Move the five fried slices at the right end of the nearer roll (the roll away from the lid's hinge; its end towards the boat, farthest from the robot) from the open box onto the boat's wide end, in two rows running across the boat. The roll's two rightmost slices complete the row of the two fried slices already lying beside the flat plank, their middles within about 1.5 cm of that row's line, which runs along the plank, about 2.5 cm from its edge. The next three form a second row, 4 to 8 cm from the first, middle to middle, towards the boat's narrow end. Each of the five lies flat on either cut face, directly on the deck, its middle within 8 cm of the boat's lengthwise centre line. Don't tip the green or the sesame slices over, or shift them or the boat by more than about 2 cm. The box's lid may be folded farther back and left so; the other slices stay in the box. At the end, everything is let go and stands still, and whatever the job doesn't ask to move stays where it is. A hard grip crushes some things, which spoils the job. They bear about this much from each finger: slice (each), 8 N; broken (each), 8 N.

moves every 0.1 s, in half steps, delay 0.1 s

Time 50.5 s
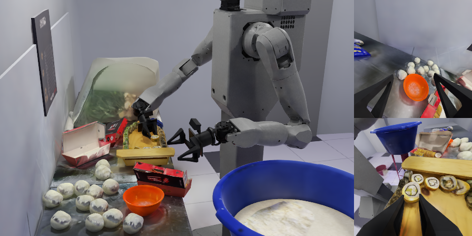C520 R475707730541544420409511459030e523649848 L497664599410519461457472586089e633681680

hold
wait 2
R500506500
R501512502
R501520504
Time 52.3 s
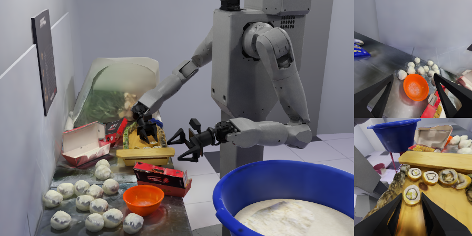C520 R473712730540544420409509460043e523651846 L497664599410519461457472586089e633681680

R502504499
R504504499
R504502499
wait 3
R498494507
R494488514
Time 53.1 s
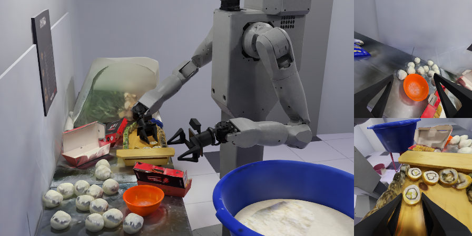C520 R473713730540544420409509460044e523651846 L497664599410519461457472586089e633681680

R490474522
R489464526
R491448513518486511500
R497438497533470521500
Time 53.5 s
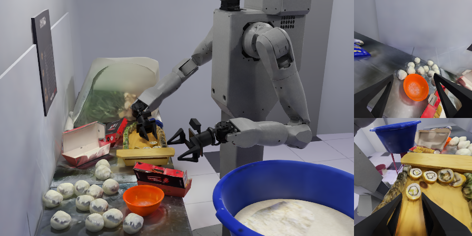C520 R473709734541546421410511459044e522648848 L497664599410519461457472586089e633681680

R501436462536464529500
R491446455517478522500
R497458447517480522500
R508480464515484514500
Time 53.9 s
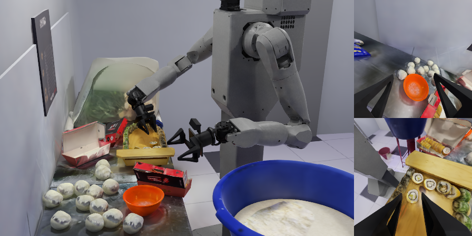C520 R472699729545567441417507444044e513644846 L497664599410519461457472586089e633681680

R520488442518478518500
R512486448513484515500
R514478427516480520500
R504474444511486517500
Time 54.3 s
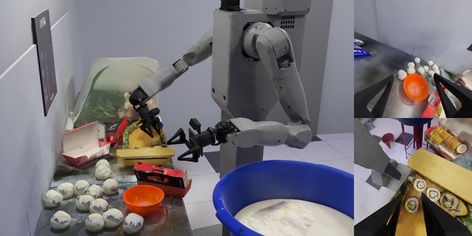C520 R477700722546578457424509435044e506646838 L497664599410519461457472586089e633681680

R505476425516478526500
R519480404522470533500
R531486386527462540500e426506370
R535476366523460543500e420496351
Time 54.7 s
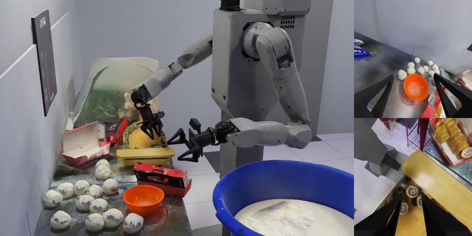C520 R480699710537590477434508425044e497647824 L497664599410519461457472586089e633681680

R525474365521460550500e416478345
R519480369520458554500e418462339
R517490361520458559493e424454322
R519498348520456561493e433448305
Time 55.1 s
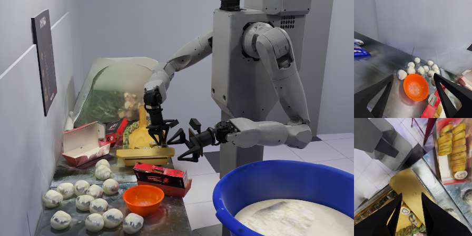C520 R486698691516599495451504413042e486645801 L497664599410519461457472586089e633681680

R511510334515460558500e452448291
R508522322513460559500e472452281
R509546334510468549500e497474301
R512568346508474541500e519494319
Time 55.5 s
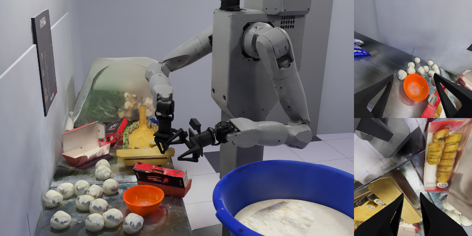C520 R488700672494600504466501406037e480641778 L497664599410519461457472586089e633681680

R524576376505480530500e532512357
R530576405502486520500e541524394
R539568440501492510500e542532431
R539550472
